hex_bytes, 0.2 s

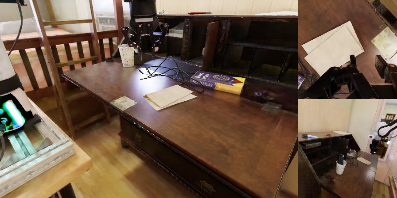R -8 131 518, 6 100 -7, -100 6 -2, 33. Camera 284, -1 48 88, 100 2 0

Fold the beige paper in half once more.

8438039297D37BB6A9989
